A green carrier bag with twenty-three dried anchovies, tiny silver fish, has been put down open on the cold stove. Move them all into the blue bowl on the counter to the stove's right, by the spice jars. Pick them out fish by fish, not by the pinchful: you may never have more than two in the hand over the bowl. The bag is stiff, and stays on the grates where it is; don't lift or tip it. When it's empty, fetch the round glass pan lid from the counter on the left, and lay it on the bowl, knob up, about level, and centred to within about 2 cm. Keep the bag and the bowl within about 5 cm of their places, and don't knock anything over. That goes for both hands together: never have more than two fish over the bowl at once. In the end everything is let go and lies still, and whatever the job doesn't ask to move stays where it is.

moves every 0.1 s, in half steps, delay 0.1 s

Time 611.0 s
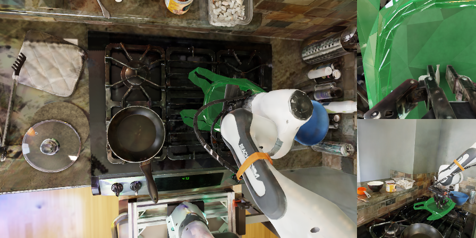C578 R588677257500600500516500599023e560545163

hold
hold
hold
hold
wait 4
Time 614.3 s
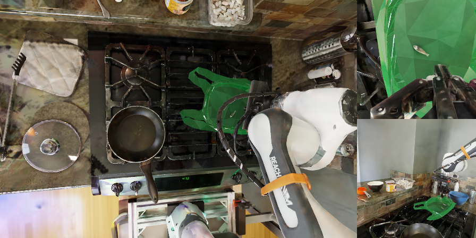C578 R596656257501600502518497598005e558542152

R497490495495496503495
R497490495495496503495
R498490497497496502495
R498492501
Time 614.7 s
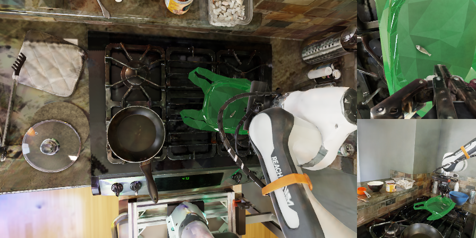C578 R595655256500600501518499598005e558542152

R498496501
hold
R496500501
R496502501
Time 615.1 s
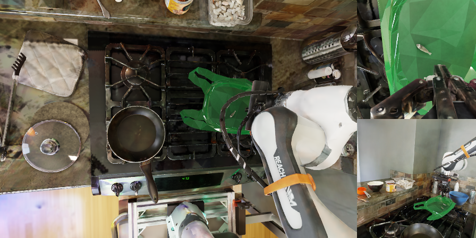C578 R596654256500600500516500599005e558542152

hold
hold
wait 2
R513500498500496500495
R528498496500490500495
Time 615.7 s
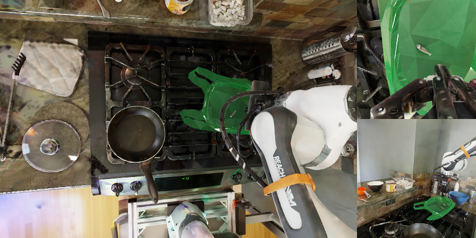C578 R596654256500600500516500599005e558542152

R555496492500486500495
R577492489500484500495
R592492487498484501495
R602494487498484501495
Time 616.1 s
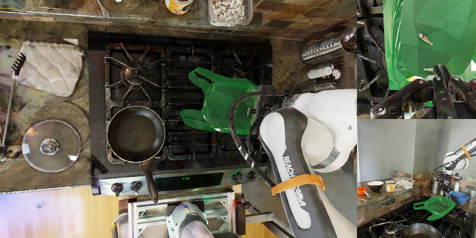C578 R603653254500600501510499600005e559542152

R603498489498484501495
R601502490498482501495
R598504492498482501495
R597504493498482501495
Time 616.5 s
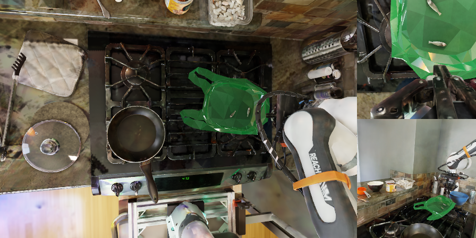C578 R618652251500600500501500600005e562543154

R597502493500484500495
R598502495501484502495
R599502494499484503495
R599502494499484503495
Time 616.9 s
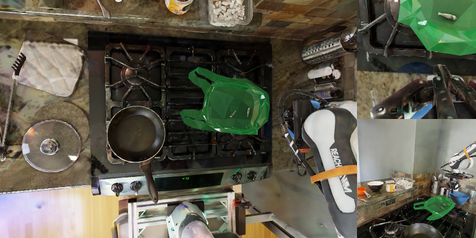C578 R632652248501600500493500600005e566544157

R600504495499484503495
R600504495499482503495
R600504495499482503495
R600504495499484503495
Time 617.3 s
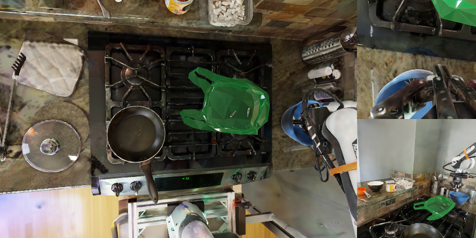C578 R646652246501600500484501599005e570546161

R602510497501484502495
R602516497501484502495
R599532496501482502495
R594544497499482503495
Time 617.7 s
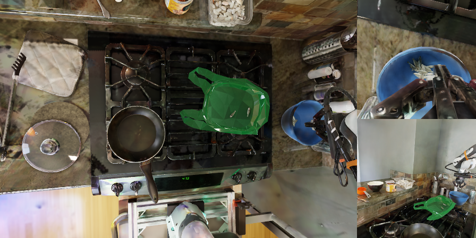C578 R660653243501600500476501597005e576549165

R584562499499488503495
R575574500501492502495
R561586505
R552592509
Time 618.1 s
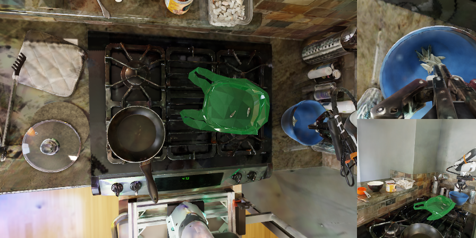C578 R671661241499600498470502595005e582554171

R537570512
R528566513
R521558513
R518554512
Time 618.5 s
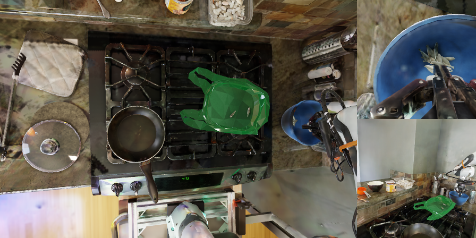C578 R674672240499600497469502595005e587558175

R515544512
R514540510
R511536509506500498495
R511534509507500500495
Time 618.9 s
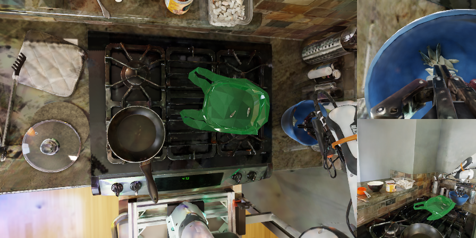C578 R675678241499600497469503595005e589561177

R510532508507500500495
R510530508506500498495
R510528508506502498495
R508528509506502498495
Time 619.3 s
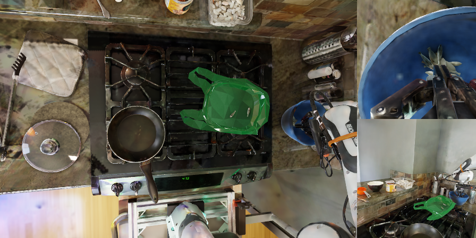C578 R675681241499600497468503595005e590562178

R508524509506502498495
R510520508506502498495
R510514508506502498495
R510510508506502498521
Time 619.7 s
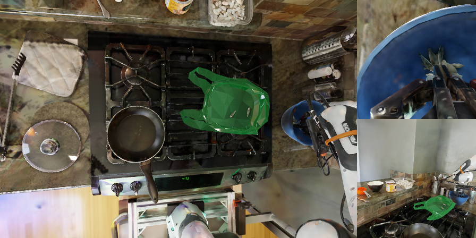C578 R675684241499600497468503595005e590563179

R508508509507502500521
R508508509507502500519
R510508508506502498510
R508508504
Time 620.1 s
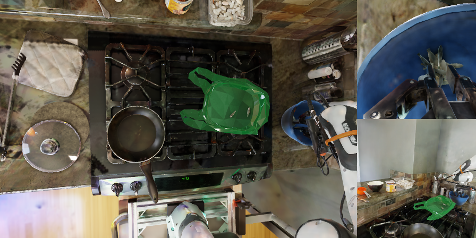C578 R675684241499600498469502595025e591563179

R505506504
R501504502
hold
hold
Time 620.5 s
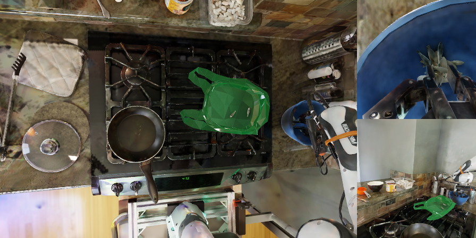C578 R676685242500600499469500595026e591564179

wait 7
R497484499
R497468499
R497428499
R496390498
R483362497498496501500
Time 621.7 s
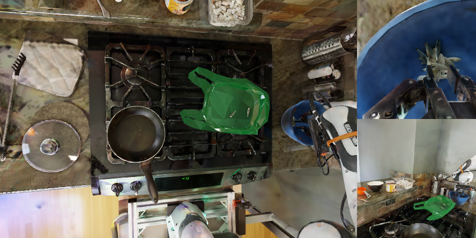C578 R677681243500600501469499595026e590562178

R471350493497492502500
R453368491494488502500
R440392492493486500500
R422424495493484500500
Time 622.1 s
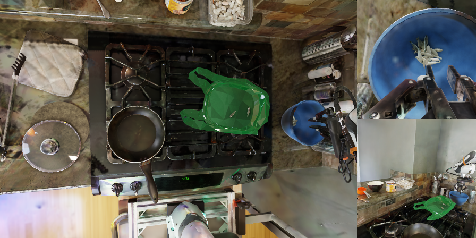C578 R674661245500600503466497594026e585556172

R409448494493484500500
R398470491491484501500
R394480489490484499500
R393488487492484498500
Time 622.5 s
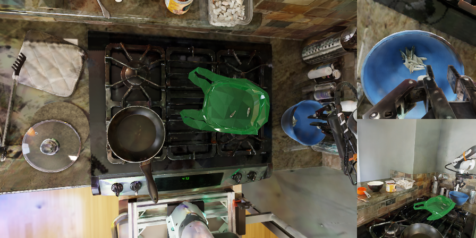C578 R662654248499600503458496591026e579551168

R393492487492484498500
R396494488493486497500
R398494489495486496500
R401496492496488493500
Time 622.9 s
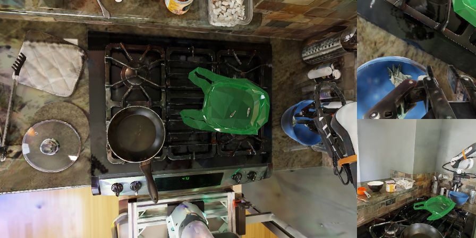C578 R647653249497600501450497586026e573548164

R402496494496488493500
R402496494497488492500
R403496495497488492500
R405496494497488492500
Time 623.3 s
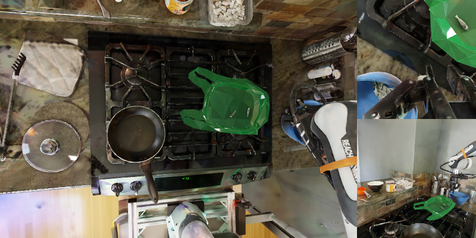C578 R632653251497600501442497582026e567545160

R406496496498490494500
R408498496498490494500
R408500496498490494500
R411508497498488494500
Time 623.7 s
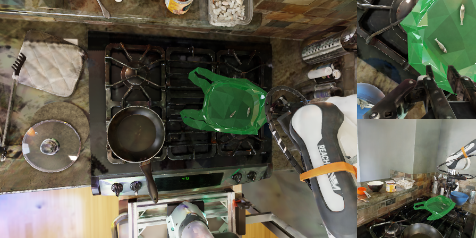C578 R617654253497600501436497577026e563543156

R418512497497490492500
R441510494497494492500
R452512493498496494500
R464512493500496493500
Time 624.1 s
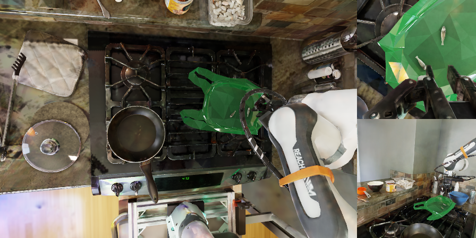C578 R604656255497600500431498572026e560543154

R468512492500496493500
R471512493498498494500
R476508492498498494500
R484504494498500494500
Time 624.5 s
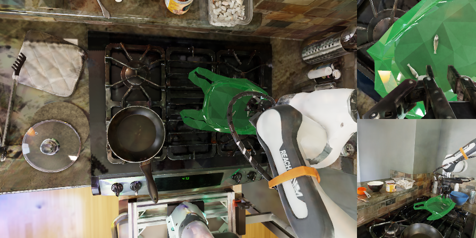C578 R599658255497600500429498570026e559542154

R488504493498500494500
R488506493498502494500
R488508493498502494500
R488508496498502494500
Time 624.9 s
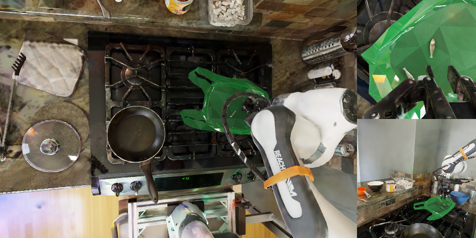C578 R596660255497600500428498569026e559542154

R492506496498502494500
R495502496498502494500
R499500496498504494500
R502500496498504494500
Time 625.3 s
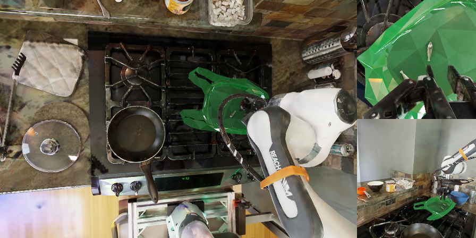C578 R595661255497600500427498568026e558542154

R502500496498504494500
R502500496498502494500
R502498496
R502498496
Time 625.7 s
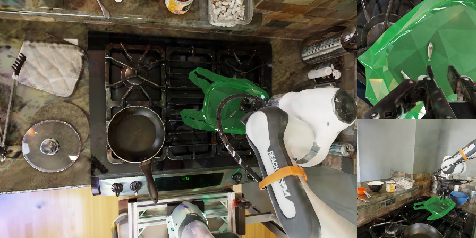C578 R595661255498600499428499569026e558542154

R502498496
R502498496
R502498496
R501498497
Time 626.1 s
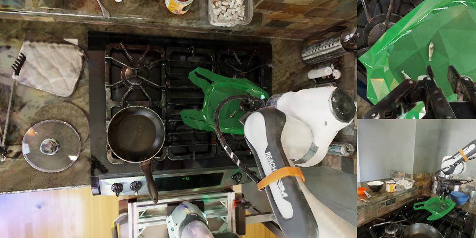C578 R595661255500600499428500569026e558542154

hold
hold
hold
hold
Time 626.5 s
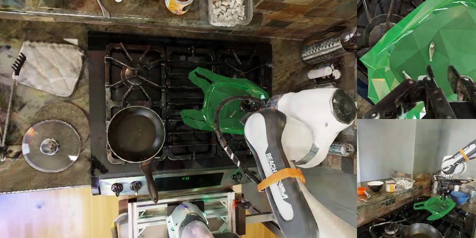C578 R595661255500600499428500569026e558542154

hold
R496510493500502500500
R493520486
R488540482500504500500
R488552482
R490550485
R493548493500504500500
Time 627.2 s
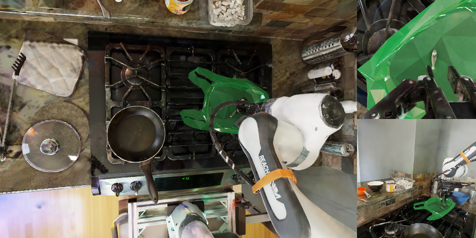C578 R593666252500600499429500570026e558542154

R497544499
R501534504
R502532506
R502530506
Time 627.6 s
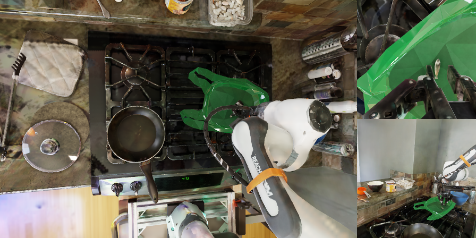C578 R593671251500600500429500571026e558542155

R502530506
R502530506
R502526506
R501526509
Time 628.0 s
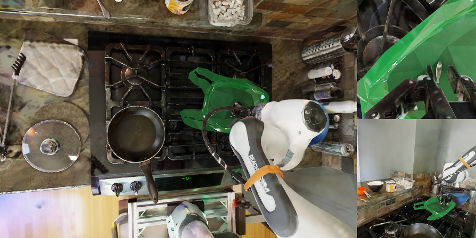C578 R593674250500600500429500571026e559543157

R501526509
R502524511
R501520509
R503516508
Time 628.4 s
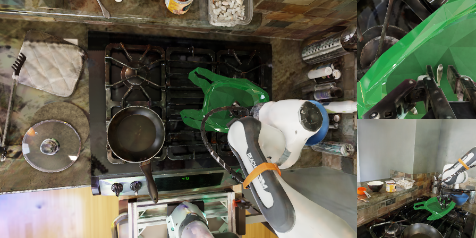C578 R593676251500600500429500571026e560543158

R503512508
R503510508
R503510508
R503510508
R503508508
